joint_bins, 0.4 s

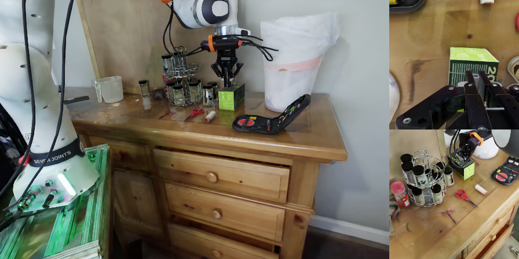R joints 12 22 5 -106 -4 128 -24, 608 182 107, 0 0 -100, -69 73 0, 11. Camera 219 -593 335, 25 86 -44, 94 -33 -10

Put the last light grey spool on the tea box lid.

128 132 128 127 127 133 129 0
